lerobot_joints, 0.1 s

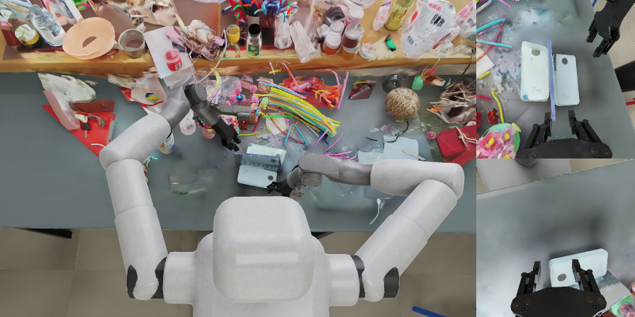R joints 82 46 -121 -112 -22 -9 41, 279 -99 75, -3 31 -95, 20 94 29, 49. L joints -82 21 115 -51 -58 9 -73, 439 42 136, -35 -55 -76, -94 17 31, 27. Camera 5 47 1256, 32 -1 -95, 0 -100 1
{"right_j1.pos": 82.2, "right_j2.pos": 46.4, "right_j3.pos": -121.1, "right_j4.pos": -111.7, "right_j5.pos": -21.6, "right_j6.pos": -8.5, "right_j7.pos": 40.5, "right_grip.pos": 68, "left_j1.pos": -82.3, "left_j2.pos": 21.2, "left_j3.pos": 114.6, "left_j4.pos": -51.3, "left_j5.pos": -58.0, "left_j6.pos": 8.9, "left_j7.pos": -72.7, "left_grip.pos": 37}

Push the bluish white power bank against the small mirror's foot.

{"done": true}
